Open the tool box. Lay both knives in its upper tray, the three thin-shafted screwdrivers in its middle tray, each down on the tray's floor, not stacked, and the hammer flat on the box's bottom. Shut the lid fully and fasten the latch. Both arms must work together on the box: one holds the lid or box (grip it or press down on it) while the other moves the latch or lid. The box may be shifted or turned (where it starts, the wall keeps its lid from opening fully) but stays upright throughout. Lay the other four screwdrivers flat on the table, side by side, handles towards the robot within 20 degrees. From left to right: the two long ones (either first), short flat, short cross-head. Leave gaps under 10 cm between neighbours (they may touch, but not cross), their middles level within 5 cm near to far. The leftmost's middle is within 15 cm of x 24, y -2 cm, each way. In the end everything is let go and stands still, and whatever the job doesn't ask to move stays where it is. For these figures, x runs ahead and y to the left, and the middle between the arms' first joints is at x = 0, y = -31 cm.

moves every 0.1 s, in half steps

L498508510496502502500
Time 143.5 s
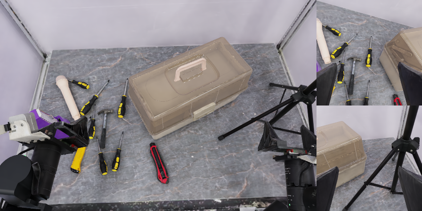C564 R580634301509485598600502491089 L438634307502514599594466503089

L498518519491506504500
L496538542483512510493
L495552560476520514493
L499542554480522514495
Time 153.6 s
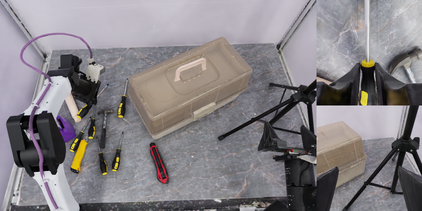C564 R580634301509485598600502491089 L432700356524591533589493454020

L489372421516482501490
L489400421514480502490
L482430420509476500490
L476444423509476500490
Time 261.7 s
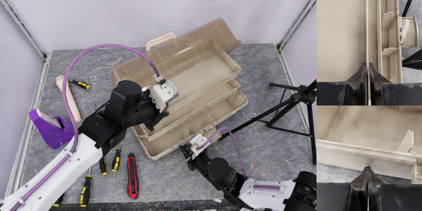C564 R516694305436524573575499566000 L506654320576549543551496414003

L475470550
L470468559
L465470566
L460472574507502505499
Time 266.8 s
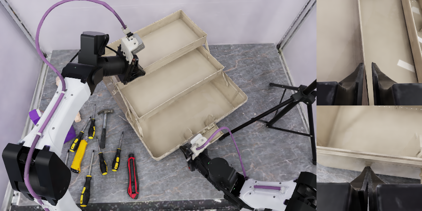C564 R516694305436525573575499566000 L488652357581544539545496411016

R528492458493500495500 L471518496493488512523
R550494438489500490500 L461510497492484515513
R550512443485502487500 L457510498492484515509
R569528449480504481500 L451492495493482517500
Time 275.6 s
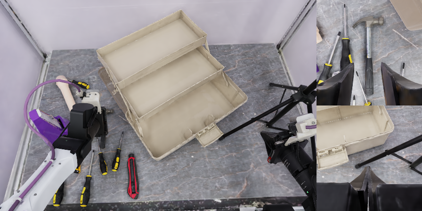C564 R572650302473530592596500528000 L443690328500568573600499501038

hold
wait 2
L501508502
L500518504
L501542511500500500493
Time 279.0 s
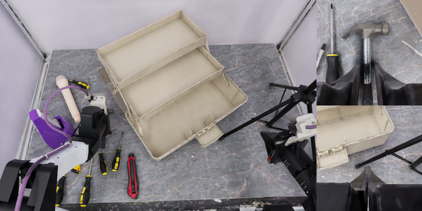C564 R572650302473530592596500528000 L444707336501567574600498501020

L499506494496500502481
L499506494496500502481
L499506494496500502488
L499506494496500502493
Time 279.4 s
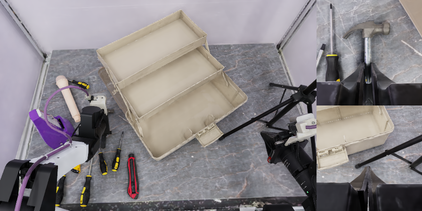C564 R572650302473530592596500528000 L444707336501567574600498500008

L499506494496500502493
L499506494496500502493
L499506494
L499506494
L499506494
L497506495
L497506495
L497506495
L497504495
L498504496
L498492496
L502482495
L502454486
L501428475
L502402463
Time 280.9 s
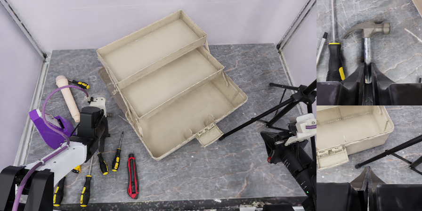C564 R572650302473530592596500528000 L443707330499574568600500501009

L506380466510500497493
L514352473522508494493
L517334476528514493493
L526320475530524492493
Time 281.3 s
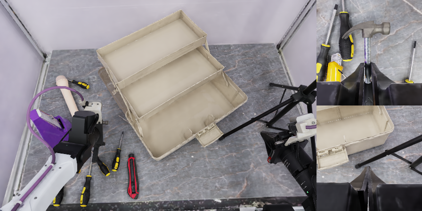C564 R572650302473530592596500528000 L441694318499577564600503498008

L530352497530522492493
L537352489527530492493
L541354478523536491493
L544332463523544491493
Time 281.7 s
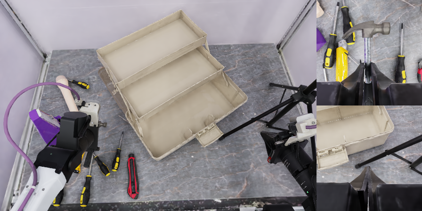C564 R572650302473530592596500528000 L443680311506577563599504486008

L541346483528536489493
L549352481531538490493
L559368474524540491493
L582386481523544491493
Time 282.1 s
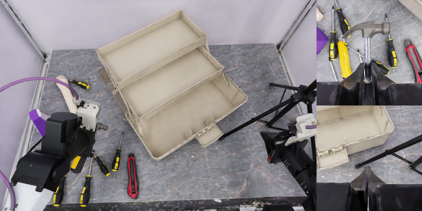C564 R572650302473530592596500528000 L447666303517577562595504469008

L602390496527542487493
L604408508529536486493
L606426518528530484493
L607430529528524484493
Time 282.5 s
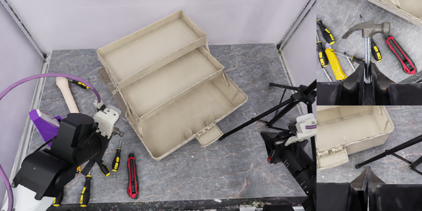C564 R572650302473530592596500528000 L460662298529578555585505448008

L613430537529520482493
L593426542532512478493
L597424549532510474493
L604424555535512470493
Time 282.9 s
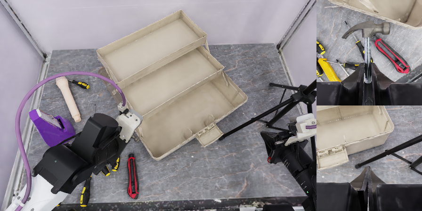C564 R572650302473530592596500528000 L471663297532581550578508438008

L621424559534516468493
L608424555533512467493
L604428565533512467493
L605432576532514465493
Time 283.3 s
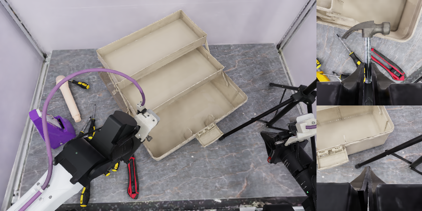C564 R572650302473530592596500528000 L480665299535581547572508431008

L620438584532520465493
L606434573530518466493
L588424558532514465493
L592420562531518463493
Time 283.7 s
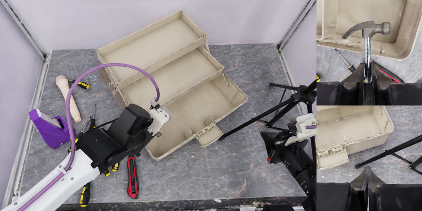C564 R572650302473530592596500528000 L487670304537582544568509427008

L606426573531522463493
L624438587529528464493
L607440575530524466493
L589430562529518464493
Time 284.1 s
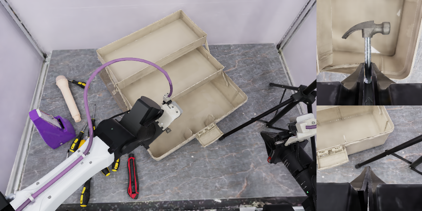C564 R572650302473530592596500528000 L495674310541582540561508421008

L593424564531520463493
L609430574531524463493
L624444587529528464493
L620464584527528465493
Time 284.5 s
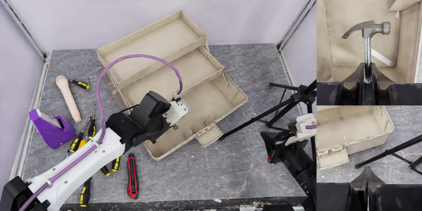C564 R572650302473530592596500528000 L502677315545581536554507416008

L611470575527526465493
L592472562529520464493
L579472553530514461493
L567478548530510461493
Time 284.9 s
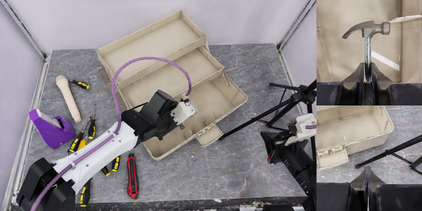C564 R572650302473530592596500528000 L507686319549581533548507412009

L559496540527506465493
L557508537524506466492
L558514539523504465493
L556518538521504465493
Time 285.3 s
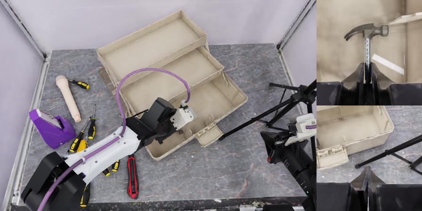C564 R572650302473530592596500528000 L508696319550580534546509412009

L553508537522502467493
L552486535520502468493
L549482534518502469493
L546486531518502472492
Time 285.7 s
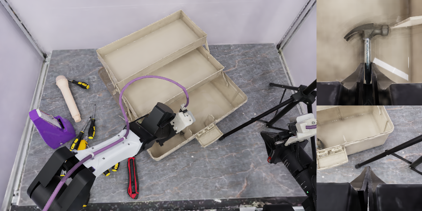C564 R572650302473530592596500528000 L509702320553577536546510412009

L543492530516502473492
L542494527515502475492
L538492524513502476492
L535490523511502477492
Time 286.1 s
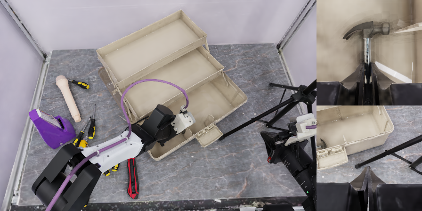C564 R572650302473530592596500528000 L510705321554575537546511412009

L534490519511502477492
L532492520510502480492
L531490518510502480492
L528490518508502480492
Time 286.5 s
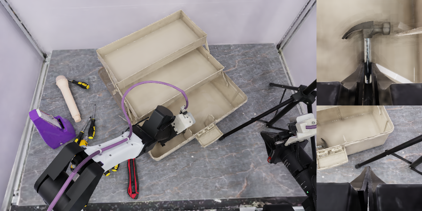C564 R572650302473530592596500528000 L511706322555574538546511412009

L526492517507502481492
L525492515507502481492
L525492515505502482492
L524492513506502484492
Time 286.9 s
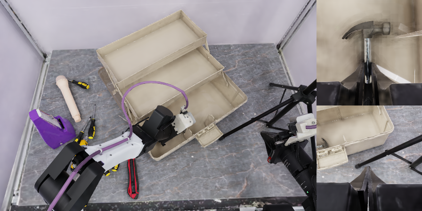C564 R572650302473530592596500528000 L512706322556573539546511412009

L523492511506502484492
L521492512506502484514
L521492512506502484514
L523492511506502484513
L521494508502502486500
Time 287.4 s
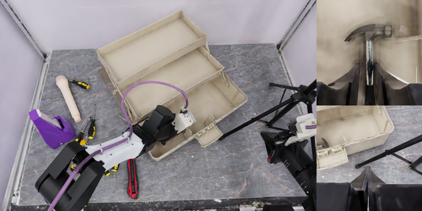C564 R572650302473530592596500528000 L512706323557572540546512412021

L518494505502502486500
L515496504501502488500
L512496503501500488500
L510496502501500493500
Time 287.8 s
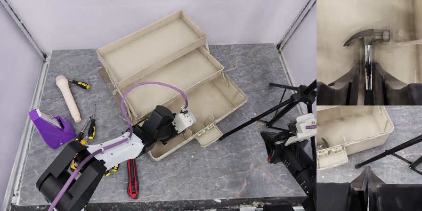C564 R572650302473530592596500528000 L514706324561569540545511411021

L505496502
L504496503
L503496501
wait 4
L502484499
L502472499
L503440496
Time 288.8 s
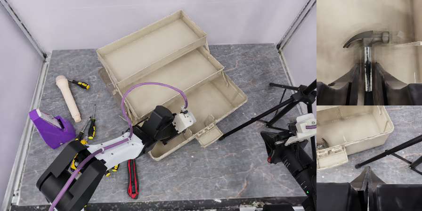C564 R572650303473530592596500528000 L514706324561568540545511411021

L505410496
L505376496
L511340504504496494500
L518346518510496489500
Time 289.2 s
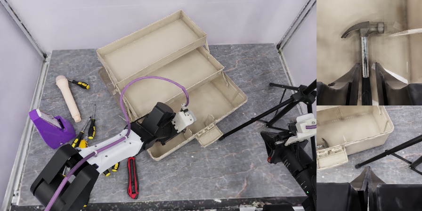C564 R572650303473530592596500528000 L512700321557574535544507411021

L518334518515496484500
L511340513514496487500
L489346496512486488500
L473340486515478486500
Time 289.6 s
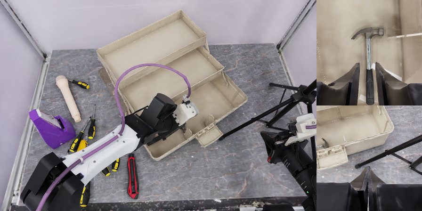C564 R572650303473530592596500528000 L512688321557574535546507411021

L449358473517468485500
L437382466517460485500
L429416458514458487500
L425436458513456489506
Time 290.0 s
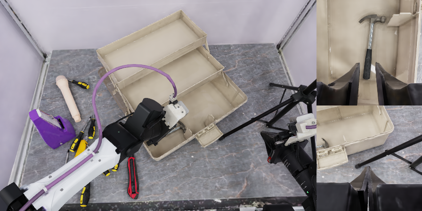C564 R572650303473530592596500528000 L502677314554571545558507419022

L424436461515454489506
L425432465516454488505
L425428465517452485500
L424432466517452485500
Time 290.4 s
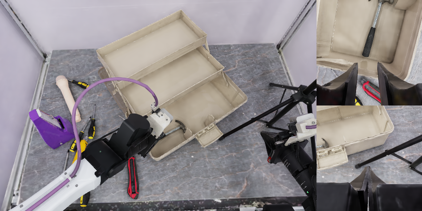C564 R572650303473530592596500528000 L491673306546570555572508431027

L424440466516452488500
L419462470515450489505
L417480475515448489505
L425492483515452489500
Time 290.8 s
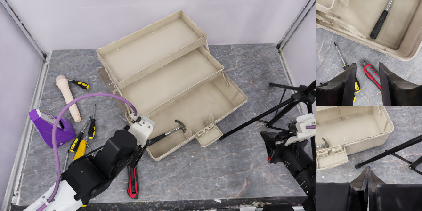C564 R572650303473530592596500528000 L480674299535568564584508446032

L431506491515452489500
L438512501518452487500
L440520504518452487500
L448514512522454485506
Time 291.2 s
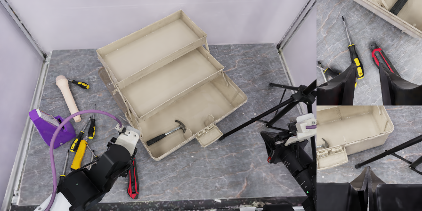C564 R572650303473530592596500528000 L469684295521571568592509462032

L458498520524458482506
L467486524526464481500
L474478525527468483500
L480474527525470483500
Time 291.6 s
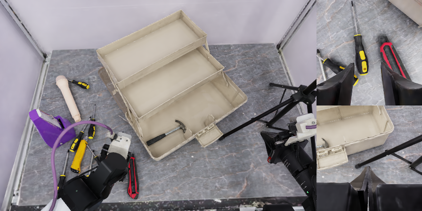C564 R572650303473530592596500528000 L464691293514569571596509472037

L482470528524474484500
L487468528524476486500
L487466528524478486500
L489466528523480487500
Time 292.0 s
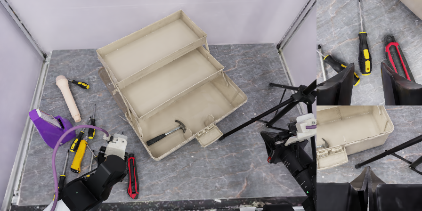C564 R572650303473530592596500528000 L461693293510568572597508478037

L489466528523480487500
L488466526523480487500
L491464527523482487500
L493460528522484490500
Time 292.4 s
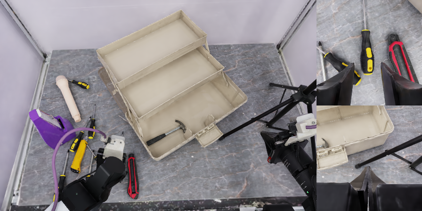C564 R572650303473530592596500528000 L460695293509568573598507482037

L499456529522486490500
L499456529522486490500
L500456527522488490500
L500456527522488490500
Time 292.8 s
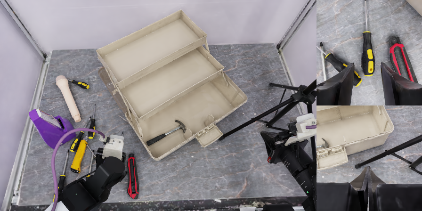C564 R572650303473530592596500528000 L460694294508566575598507484037

L500460524518490491500
L500470518514492493500
L502480513507496497500
L502486508
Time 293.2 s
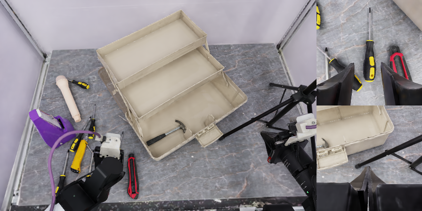C564 R572650303473530592596500528000 L459690296506561579599505488037

L504490505
L504492503
L505492502
L504494500
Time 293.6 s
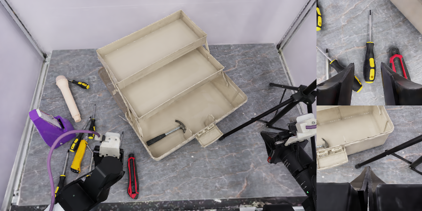C564 R572650303473530592596500528000 L459689297506560580599505489037

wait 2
L501504497
L501504497
L501504497
L501504497
L501504497
L501504497
L501504497
L501504497
L501502497
L500512500
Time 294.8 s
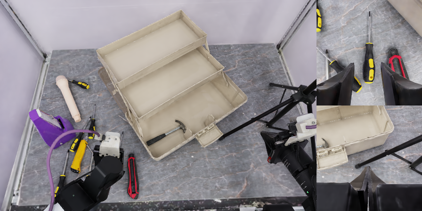C564 R572650303473530592596500528000 L460689297507560580599504489037

L499520503
L498544510500502500500
L499564516
L496564511500504500500
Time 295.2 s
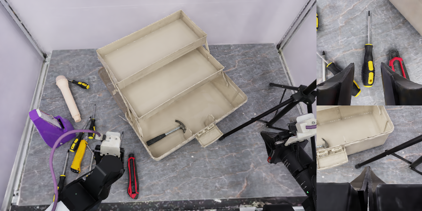C564 R572650303473530592596500528000 L459694298507561579599504489037

L500560513
L504542522505506497500
L505536524509504496500
L504536522505504497500
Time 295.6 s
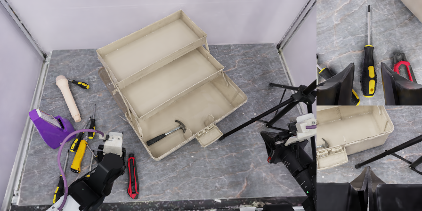C564 R572650303473530592596500528000 L459701300507562578599505488037

L501532517505504497500
L501522517507502497500
L501518515507502497500
L501522511
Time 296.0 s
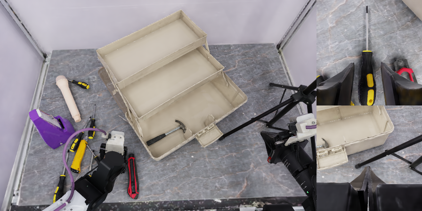C564 R572650303473530592596500528000 L460704303508561579599504487037

L497524508
L496524506
L495520503
L495514503
